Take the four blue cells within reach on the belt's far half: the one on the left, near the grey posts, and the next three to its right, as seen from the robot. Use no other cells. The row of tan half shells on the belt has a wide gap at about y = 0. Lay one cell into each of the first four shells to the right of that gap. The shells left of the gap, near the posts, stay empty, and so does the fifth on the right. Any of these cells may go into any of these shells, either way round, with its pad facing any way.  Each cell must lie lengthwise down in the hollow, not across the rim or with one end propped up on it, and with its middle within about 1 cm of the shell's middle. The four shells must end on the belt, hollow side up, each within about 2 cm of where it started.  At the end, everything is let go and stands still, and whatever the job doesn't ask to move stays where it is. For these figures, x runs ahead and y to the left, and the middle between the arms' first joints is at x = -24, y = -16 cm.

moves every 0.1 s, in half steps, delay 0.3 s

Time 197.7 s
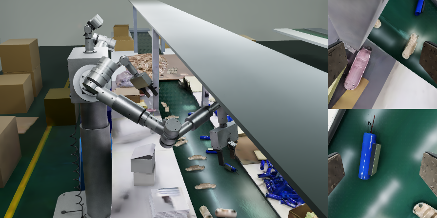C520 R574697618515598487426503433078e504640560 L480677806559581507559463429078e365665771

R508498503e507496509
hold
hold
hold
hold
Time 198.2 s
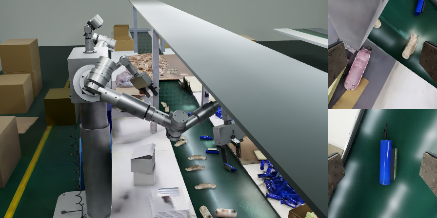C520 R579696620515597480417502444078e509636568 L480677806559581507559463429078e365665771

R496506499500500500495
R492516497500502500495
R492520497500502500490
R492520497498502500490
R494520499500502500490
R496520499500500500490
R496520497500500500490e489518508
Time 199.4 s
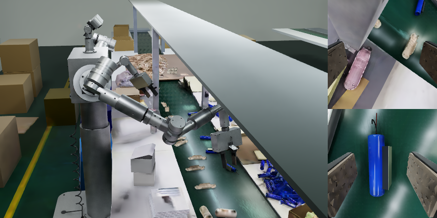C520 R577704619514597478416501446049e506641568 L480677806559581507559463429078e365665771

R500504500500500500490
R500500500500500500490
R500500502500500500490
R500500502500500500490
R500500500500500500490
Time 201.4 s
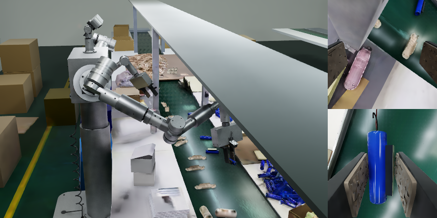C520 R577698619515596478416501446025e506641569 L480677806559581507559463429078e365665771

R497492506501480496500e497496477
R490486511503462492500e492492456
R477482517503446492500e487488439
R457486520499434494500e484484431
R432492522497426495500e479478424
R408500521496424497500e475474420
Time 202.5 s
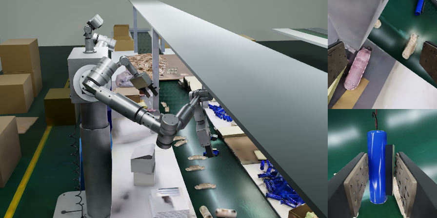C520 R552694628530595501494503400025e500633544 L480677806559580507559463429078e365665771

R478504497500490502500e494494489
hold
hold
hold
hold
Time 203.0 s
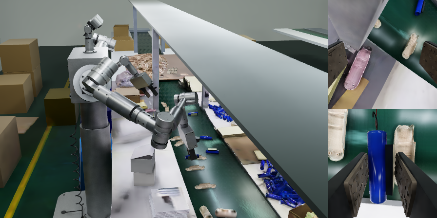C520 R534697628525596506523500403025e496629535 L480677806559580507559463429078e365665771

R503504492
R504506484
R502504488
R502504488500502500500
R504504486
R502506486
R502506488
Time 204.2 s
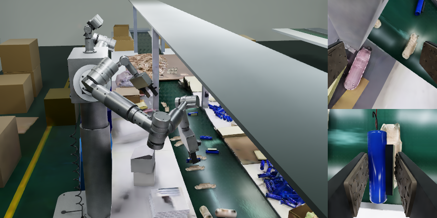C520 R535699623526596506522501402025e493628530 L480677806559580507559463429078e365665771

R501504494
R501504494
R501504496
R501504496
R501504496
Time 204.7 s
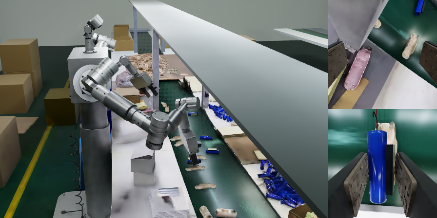C520 R535700622526596506521501402025e492628529 L480677806559580507559463429078e365665771

R501502496
R501502496
R501504496
R500504498
R500504500
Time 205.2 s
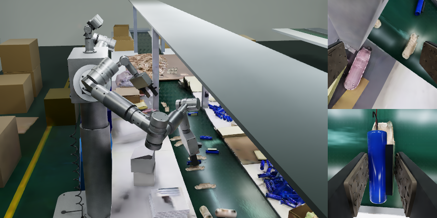C520 R535701621526596507521501402025e491627529 L480677806559580507559463429078e365665771

R500504500
R500504498
R500504498
R500506498
R500504500
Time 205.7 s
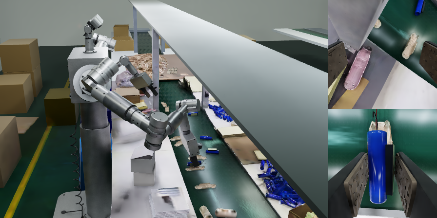C520 R536702620526596506521501402025e490627528 L480677806559580507559463429078e365665771

hold
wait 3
R500504500
R498506498
R498504498500502500514
R500502500500502500512
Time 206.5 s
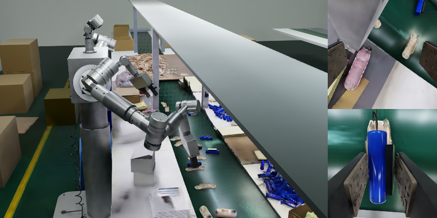C520 R536703620526596506521501402025e490628528 L480677806559580507559463429078e365665771

hold
hold
hold
hold
R500492500500500500505
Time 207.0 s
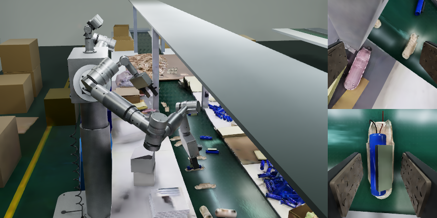C520 R536704620526596506521501402038e490628528 L480677806559580507559463429078e365665771

R500484500500500500505
R500478500
R500472500
R500484500
R500484500
R500476500
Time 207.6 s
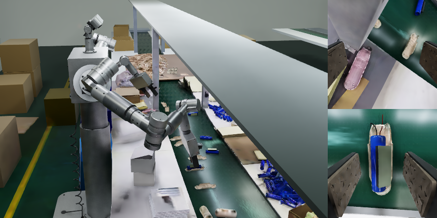C520 R536701620526596506520501402042e490627528 L480677806559580507559463429078e365665771

R502484500
R500496500
hold
hold
R513500510e508506511
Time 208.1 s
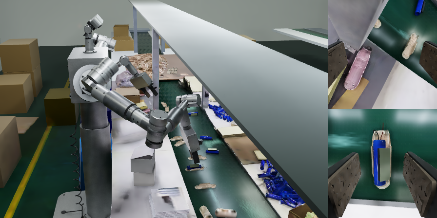C520 R536696620526596507520501402042e492626528 L480677806559580507559463429078e365665771

R543502541502506498500e530522543
R573502579504514499500e553536582
R589502612504516499500e570540617
R586502632504514501500e572534642
R571500638500512502500e563524651
R550496631498510502500e551512647
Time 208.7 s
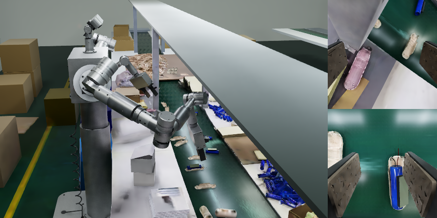C520 R547696631527596506513503401042e499630540 L480677806559580507559463429078e365665771

R529496605496508499500e535502618
R513496566e520498574
R504498527e506498529
R501500504
hold
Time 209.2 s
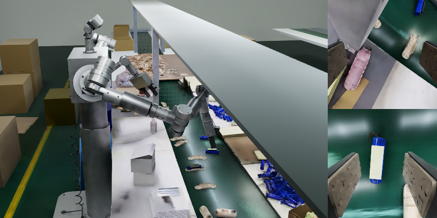C520 R562696662527596502503502400042e512635573 L480677806559580507559463429078e365665771

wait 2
R498508498500506500495
R499516494500512500495
R499518494500510502500
R499520494500508502500e478534513
R501520496500508500500e474538512
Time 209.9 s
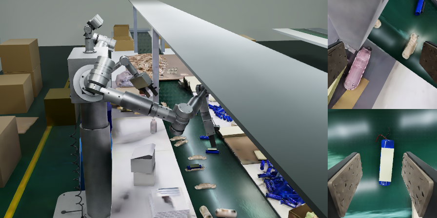C520 R562697663527596501500502400039e513635577 L480677806559580507559463429078e365665771

R498520498500506500500
R496522497
R500520498
R500520498e483524508
R500518500e480526509
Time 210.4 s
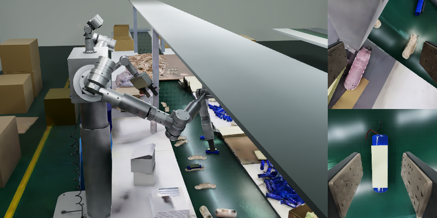C520 R562702661526597499493501400039e509641579 L480677806559580507559463429078e365665771

R498514500500502500495
R498510500500502500495
R500504500500500500490
R500500500500500500490
R500500500500500500490
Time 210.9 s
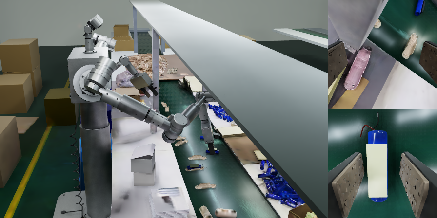C520 R562707661526597498492500400035e506644580 L480677806559580507559463429078e365665771

R500500500500500500490
R500500500500500500490
R500500500500500500491
R500500500500500500491
R500500500500500500495
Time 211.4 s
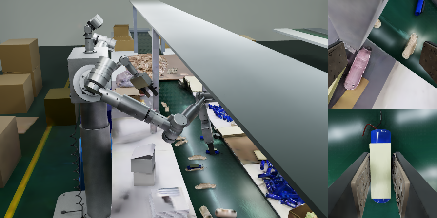C520 R562707661526597498492500400018e506645580 L480677806559580507559463429078e365665771

R500500500500500500495
R500492500500500500495
R500484500500500500505
R500478500e495508509
R500474500e493510509
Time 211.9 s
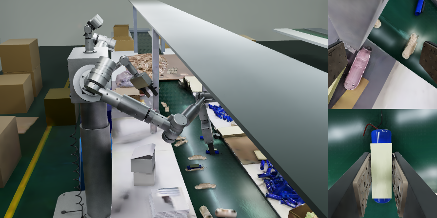C520 R562707661526597498492500400018e506645580 L480677806559580507559463429078e365665771

R500476502
R500476502
R500474500
R500476500
R502488500e495506507
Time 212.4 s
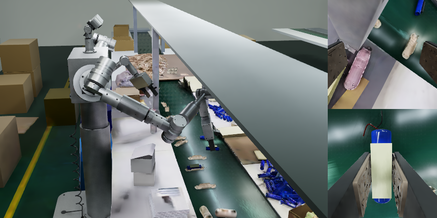C520 R562701661526597498491501400018e505645581 L480677806559580507559463429078e365665771

Re493510507
hold
hold
hold
hold
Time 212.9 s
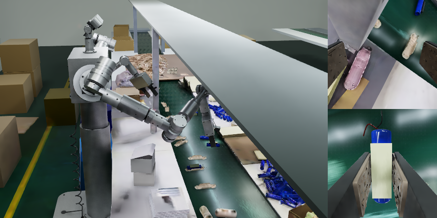C520 R563697661527596499491501400018e506645581 L480677806559580507559463429078e365665771

hold
R492496499500498498500e501498490
R469490491503492496500e506488460
R436490479503484496500e508476428
R410498465500482500500e506470416
R407508456498484502500e503470424
R432510466495488503500e499478449
R474504484e501490480
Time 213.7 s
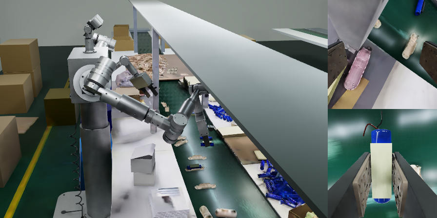C520 R552696658528596502500502400018e507642573 L480677806559580507559463429078e365665771

R497500495
hold
hold
hold
R501506492
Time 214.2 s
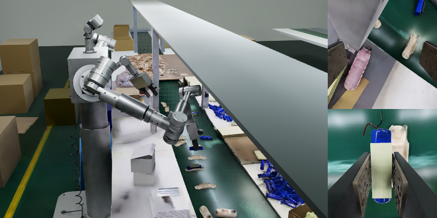C520 R540698653526597502507500400018e507638563 L480677806559580507559463429078e365665771

R502510484
R503512480
R501514482500502500500
R500516484e482516487
R502518486e481518489
R501512492
R501510496
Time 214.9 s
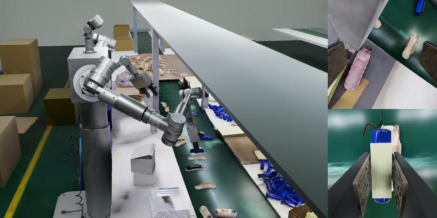C520 R541700649526597502506500400018e505639559 L480677806559580507559463429078e365665771

R500514498
R500512500
R500508500
R500504498500500500514
R500502500500500500512
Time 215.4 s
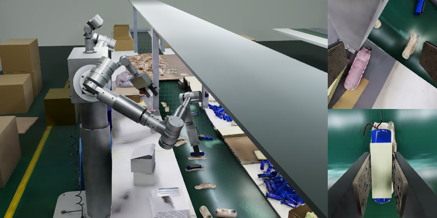C520 R541703648526596502505501400018e503641558 L480677806559580507559463429078e365665771

hold
hold
hold
hold
R500492500500500500513
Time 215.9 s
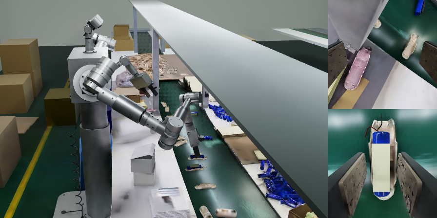C520 R541704648526597502505501400030e502641558 L480677806559580507559463429078e365665771

R500484500500500500513
R500478498
R500472500
R500472500
R500472500
R500484500
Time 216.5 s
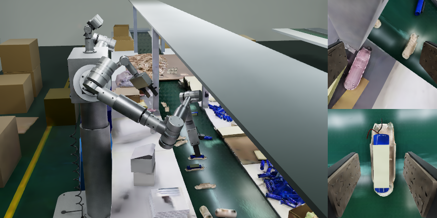C520 R541701648526597502506501400043e503640558 L480677806559580507559463429078e365665771

R502496500e496506501
Re494508501
hold
hold
hold
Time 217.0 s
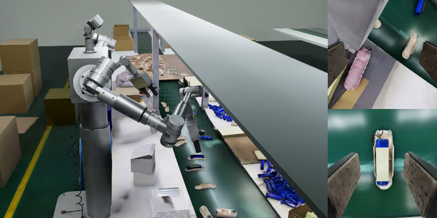C520 R541696648526596502506501400043e504639558 L480677806559580507559463429078e365665771

R495470467e490494472
R486412403e473478421
R484404389e468472413
R494454443e482486457
R500492488
hold
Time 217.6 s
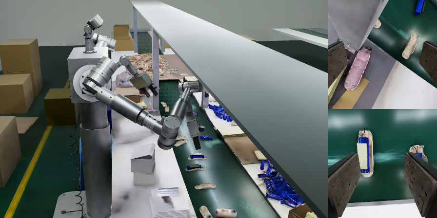C520 R540685635526596502506501400043e501638551 L480677806559580507559463429078e365665771

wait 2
L500504488498500502500e504502503
L500512458493502509500e517510511
L499522425487502518500e538520520
L494522404488500525500e551526526
L484518399492500527500e557526526
